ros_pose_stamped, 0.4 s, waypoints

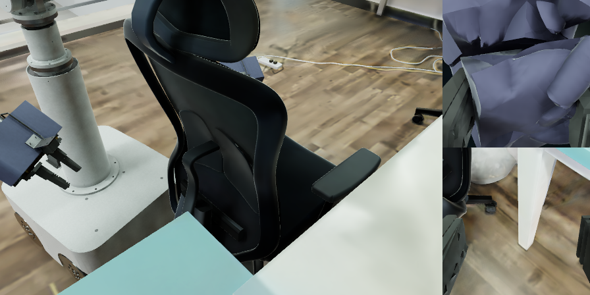R 374 -299 875, 63 34 -70, 48 -88 1, 41. L 409 306 753, 73 -46 -50, -54 -84 -2, 28. Camera 906 -510 1353, -46 62 -64, 80 60 0
right_pose: {position: {x: 0.3743, y: -0.2986, z: 0.8747}, orientation: {x: -0.894, y: -0.228, z: -0.374, w: 0.092}}
right_gripper: {position: 0.0406}
left_pose: {position: {x: 0.4092, y: 0.3063, z: 0.7526}, orientation: {x: 0.830, y: -0.248, z: 0.481, w: 0.133}}
left_gripper: {position: 0.0285}

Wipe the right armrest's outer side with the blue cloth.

right_pose: {position: {x: 0.3735, y: -0.2979, z: 0.8743}, orientation: {x: -0.894, y: -0.228, z: -0.373, w: 0.094}}
right_gripper: {position: 0.0411}
left_pose: {position: {x: 0.3885, y: 0.2774, z: 0.7384}, orientation: {x: 0.802, y: -0.353, z: 0.448, w: 0.179}}
left_gripper: {position: 0.0000}
